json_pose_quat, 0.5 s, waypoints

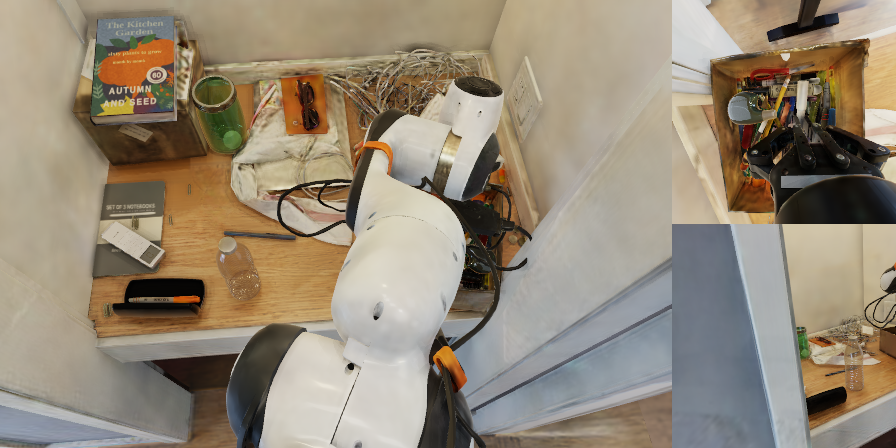R 649 -288 73, -24 5 -97, 20 98 0, 13. Camera 235 -110 943, 46 1 -89, 1 -100 0
{"arm": {"position": [0.649, -0.288, 0.073], "rotation": [0.122, -0.100, -0.987, -0.012], "gripper": 0.013}}

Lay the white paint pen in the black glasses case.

{"arm": {"position": [0.641, -0.254, 0.172], "rotation": [0.066, -0.163, -0.984, -0.005], "gripper": 0.000}}
